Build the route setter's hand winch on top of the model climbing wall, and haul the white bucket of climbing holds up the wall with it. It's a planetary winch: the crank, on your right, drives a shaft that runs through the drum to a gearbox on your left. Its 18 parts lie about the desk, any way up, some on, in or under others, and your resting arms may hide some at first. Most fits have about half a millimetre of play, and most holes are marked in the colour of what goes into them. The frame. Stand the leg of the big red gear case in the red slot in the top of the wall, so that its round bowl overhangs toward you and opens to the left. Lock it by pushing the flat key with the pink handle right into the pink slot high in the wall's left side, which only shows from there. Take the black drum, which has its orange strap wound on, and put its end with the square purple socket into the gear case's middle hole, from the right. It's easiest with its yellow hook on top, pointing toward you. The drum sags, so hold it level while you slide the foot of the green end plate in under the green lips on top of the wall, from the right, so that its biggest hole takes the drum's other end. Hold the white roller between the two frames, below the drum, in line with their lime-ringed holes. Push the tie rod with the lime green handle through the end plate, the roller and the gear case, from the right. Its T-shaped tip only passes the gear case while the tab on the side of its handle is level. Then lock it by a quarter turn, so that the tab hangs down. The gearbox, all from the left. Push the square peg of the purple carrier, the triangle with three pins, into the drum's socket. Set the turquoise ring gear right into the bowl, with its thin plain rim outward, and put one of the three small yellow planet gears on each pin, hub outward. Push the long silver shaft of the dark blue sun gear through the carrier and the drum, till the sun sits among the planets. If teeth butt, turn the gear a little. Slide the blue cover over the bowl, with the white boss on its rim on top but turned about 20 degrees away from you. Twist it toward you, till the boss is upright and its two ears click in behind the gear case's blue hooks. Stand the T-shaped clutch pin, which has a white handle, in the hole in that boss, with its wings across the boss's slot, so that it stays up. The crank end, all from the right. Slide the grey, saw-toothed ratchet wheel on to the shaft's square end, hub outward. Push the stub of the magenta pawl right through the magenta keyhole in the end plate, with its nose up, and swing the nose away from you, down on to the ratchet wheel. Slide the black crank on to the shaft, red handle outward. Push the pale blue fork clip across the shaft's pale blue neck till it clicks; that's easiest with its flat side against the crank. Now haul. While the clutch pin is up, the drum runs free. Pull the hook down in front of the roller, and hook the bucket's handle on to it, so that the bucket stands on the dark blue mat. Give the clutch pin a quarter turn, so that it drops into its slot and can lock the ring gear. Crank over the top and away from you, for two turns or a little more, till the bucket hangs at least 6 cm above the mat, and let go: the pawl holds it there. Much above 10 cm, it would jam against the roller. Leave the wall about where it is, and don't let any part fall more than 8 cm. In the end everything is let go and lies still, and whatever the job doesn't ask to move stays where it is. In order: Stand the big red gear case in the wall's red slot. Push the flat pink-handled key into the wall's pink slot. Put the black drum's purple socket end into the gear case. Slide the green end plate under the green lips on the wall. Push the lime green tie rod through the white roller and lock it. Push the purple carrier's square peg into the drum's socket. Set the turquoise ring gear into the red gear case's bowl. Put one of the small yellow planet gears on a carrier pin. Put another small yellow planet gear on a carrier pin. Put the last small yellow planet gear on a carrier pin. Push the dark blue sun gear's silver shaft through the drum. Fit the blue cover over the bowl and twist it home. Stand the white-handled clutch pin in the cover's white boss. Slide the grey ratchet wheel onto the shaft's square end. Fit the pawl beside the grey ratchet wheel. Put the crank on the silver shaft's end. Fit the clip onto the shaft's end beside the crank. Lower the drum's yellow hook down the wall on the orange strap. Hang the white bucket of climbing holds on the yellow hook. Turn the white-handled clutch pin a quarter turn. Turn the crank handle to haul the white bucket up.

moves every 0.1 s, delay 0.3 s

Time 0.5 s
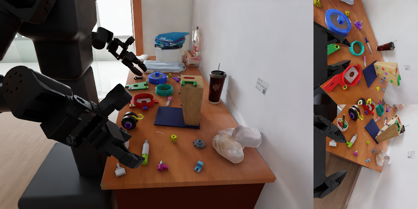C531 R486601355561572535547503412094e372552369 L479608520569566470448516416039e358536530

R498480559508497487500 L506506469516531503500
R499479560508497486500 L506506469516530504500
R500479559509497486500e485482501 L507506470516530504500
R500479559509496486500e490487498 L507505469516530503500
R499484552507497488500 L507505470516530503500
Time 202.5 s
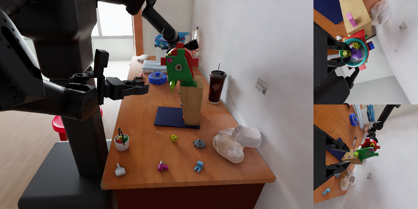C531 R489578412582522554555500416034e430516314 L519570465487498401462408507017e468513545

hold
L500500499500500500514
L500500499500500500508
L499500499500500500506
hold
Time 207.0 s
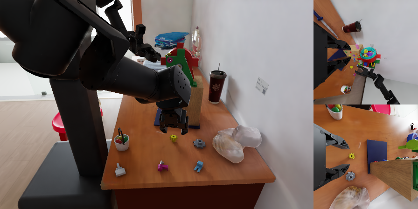C531 R515624399509587549598500483055e458517326 L500577494563522425423500436024e418506573

R501514505
R500514505
R499513504
R499512504
R499508502
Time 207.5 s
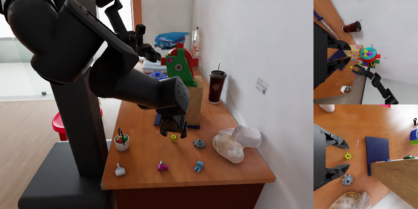C531 R516632403510587548598500480055e461522330 L500577494563522425423500436024e418506573

R499504500
R499502499
R499501500
R498501500
R498501500
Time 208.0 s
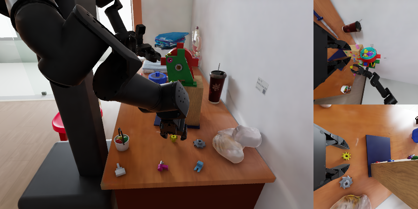C531 R516636404510587548598500480055e462525332 L500577494563522425423500436024e418506573

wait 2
R499500500500500500494
R500500500500500500494
R500501500500500500487
R500501500500500500487
R500500500500500500487
R501500500500500500487
R501500500500500500487
R501500500500500500487
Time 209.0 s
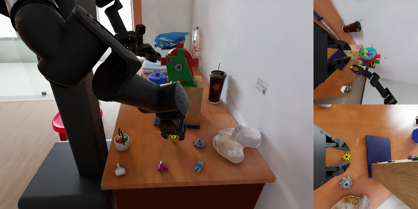C531 R516636404510587548598500480042e461525332 L500577494563522425423500436024e418506573

R500500500500500500487
R500500500500500500494
R500500500500500500494
R500500500500500500494
R500500500500500500504
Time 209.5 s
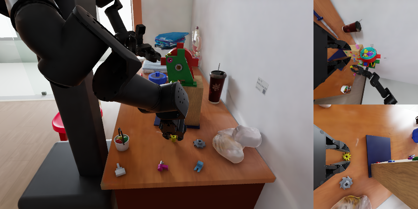C531 R516636404510587548598500480034e461525332 L500577494563522425423500436024e418506573

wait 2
R500491500 L499496496501498494508
R500481500 L498493491502496489508
R500466504502500499500 L495491483503493483506
R498456508505500497500 L494487479505490477500
R494446516510499494500 L492485474505490474500
R491440522514498493500 L494482472505489472500
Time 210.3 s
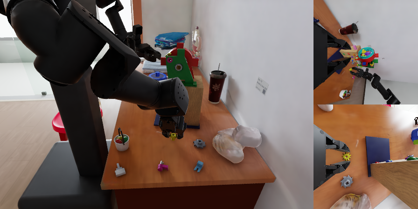C531 R515632404510587548598500479034e460522330 L500575492569515429428512432030e420508572

R488437527517498491500 L494481470505488471500
R487438527518498490500 L493480470506488471500
R484441527518497491500 L492480470506488471500
R484441527518498491500 L493480471506488470500
R484441527518498491500 L493481470506488471500
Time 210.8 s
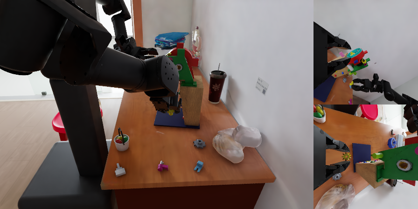C531 R511600415520570569598491481034e450512319 L497565478582478448465554423031e434520565

R483441527518497491500 L493481471506487471500
R484441526518498491500 L492482472506487470500e503539471
R484441526518498491500 L493483472506487470500e490541472
R484442526517497491500 L496486478505487474500
R484442526517497491500 L497487481504488477500
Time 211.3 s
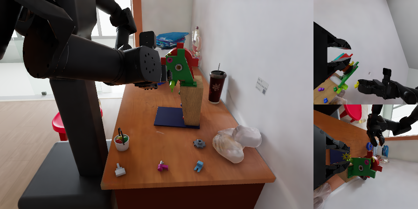C531 R504569429526540588596481480034e441508314 L493554463569439460519568429031e442536553

R486446524516498492500 L498490486504491483500
R487452522515498493500 L499493490503493488500
R489465516511498495500 L500496495501497494500e490510494
R492475511508499496500 L501499499e486508498
R496487506504500498500 L502501502
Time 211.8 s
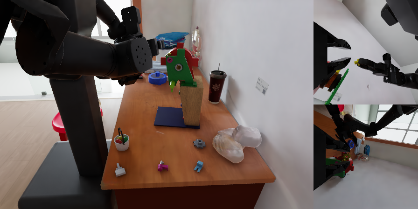C531 R497543440527511596594473477034e440507314 L490549454550421465553560440031e440549542

R497495503 L502501502
L502500502
L502500502
hold
hold
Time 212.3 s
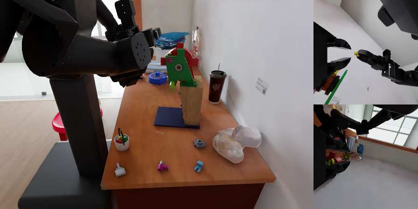C531 R495535444526501597593471476034e441509314 L490548453548419466556558440031e437552541

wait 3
L503495498
L506490496500500499500
L509484494500501498500
L511481493e497501500
L510480493e495503499
L509485496499500499500
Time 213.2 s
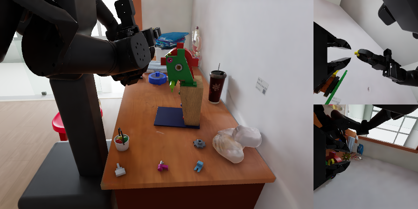C531 R495534444526501597593471476034e441509314 L492546452548419465556559441031e438551541

L507486494
L507485493
L505486495e497503498
L503489496e494504499
L501495498
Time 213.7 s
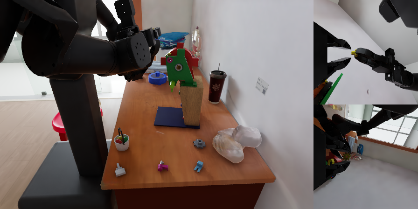C531 R495534444526501597593471476034e441509314 L497538449546419464556558440031e438551541

L499498498
hold
hold
hold
hold
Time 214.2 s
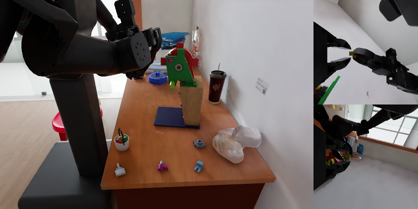C531 R495534444526501597593471476034e441509314 L499535447546418465556557440031e437552540

L499500500500501500494
L500500500500501500494
L500500500500500500487
L500500500500500500487
L500500500500500500487
L500500500500500500488
L500500500500500500490
L500500500500500500494
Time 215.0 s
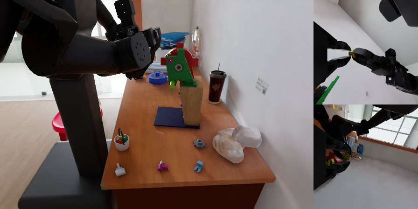C531 R495534444526501597593471476034e441509314 L499535447546418464556557440018e437552540

L500500500500500500494
L500500500500500500494
L500500500500500500504
hold
hold
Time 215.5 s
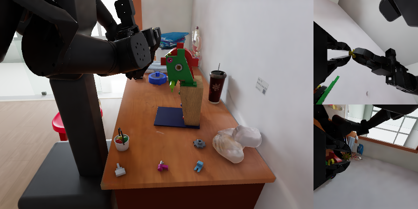C531 R495534444526501597593471476034e441509314 L499535447546418464556557440016e437552540

R500500500500500500516
R500500500500500500516
R500500500500500500513
R500500500500500500505
hold
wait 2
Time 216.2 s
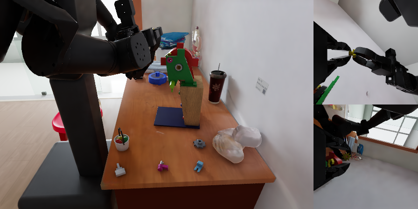C531 R495534444526501597593471476048e440508314 L499535447546418464556557440016e437551541

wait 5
R498500490 L503502510501499500500
R495501481 L506504519503498499500
R493511470500504502500 L511507533505497498500
R491521464500509505500 L514509541506496498500
R492540462499518510500 L519514549508494498500
R492553465500524513500 L521516552509494497500
R490560470501525515500 L527520551512492496500
